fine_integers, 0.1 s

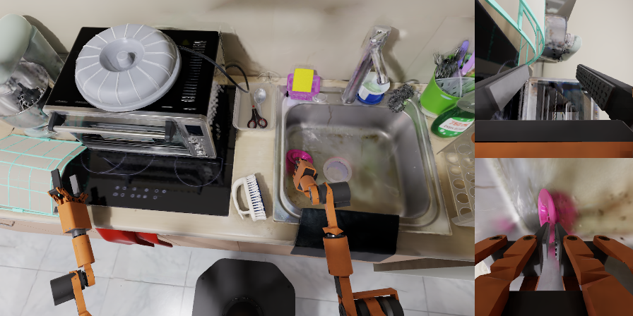R 596 -175 61, 61 0 -79, -76 26 -59, 7. L 426 581 264, 87 48 10, -15 6 99, 71. Camera 176 -14 1037, 40 7 -91, 9 -100 -4
59611,-17485,6111,-15594,20408,-5311,732,42551,58138,26365,7681,14943,15431,7094

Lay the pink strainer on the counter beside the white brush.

59648,-17787,7933,-15543,20379,-5321,0,42549,58138,26363,7684,14959,15428,7260
